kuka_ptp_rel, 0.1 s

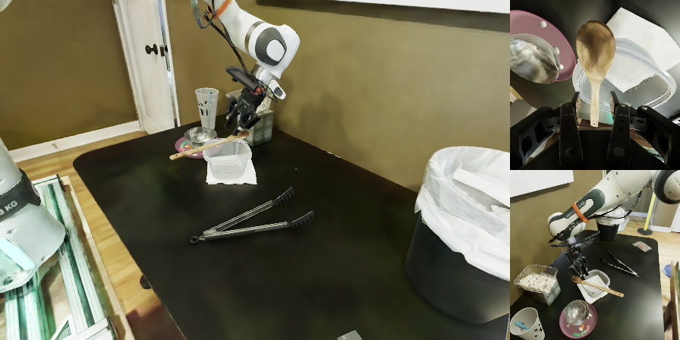R joints 9 49 -1 -79 14 99 -3, 578 145 141, -52 18 -84, 1 -98 -21, 44. Camera 120 -488 500, 56 61 -56, 76 -65 6

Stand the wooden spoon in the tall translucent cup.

PTP_REL {A1 -0.02, A2 -0.05, A3 0.00, A4 -0.10, A5 0.00, A6 0.05, A7 -0.03}
GRIP(44.6)
